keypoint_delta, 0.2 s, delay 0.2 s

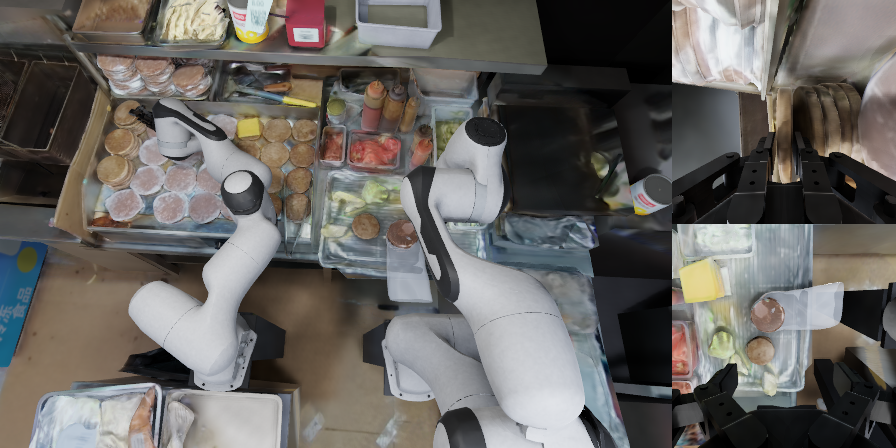R 257 855 354, -1 100 0, -5 0 -100, 85. L -671 1086 779, -90 17 40, 16 99 -6, 17. Camera 1313, 2 94 33, 100 -2 0

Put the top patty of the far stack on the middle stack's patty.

L530449476497503493496494494
